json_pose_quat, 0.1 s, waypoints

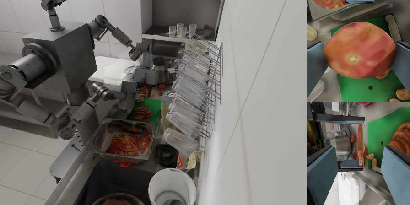R 392 53 223, 24 82 -51, -1 -53 -85, 47. L 407 108 195, 0 -53 -85, -97 20 -12, 70. Camera 726 -793 888, -21 75 -63, 96 27 0
{"right": {"position": [0.392, 0.053, 0.223], "rotation": [0.482, -0.868, 0.062, -0.105], "gripper": 0.047}, "left": {"position": [0.407, 0.108, 0.195], "rotation": [0.172, 0.596, -0.754, 0.218], "gripper": 0.070}}

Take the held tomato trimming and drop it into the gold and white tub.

{"right": {"position": [0.392, 0.052, 0.223], "rotation": [0.482, -0.868, 0.065, -0.103], "gripper": 0.046}, "left": {"position": [0.405, 0.101, 0.202], "rotation": [0.172, 0.596, -0.753, 0.219], "gripper": 0.058}}
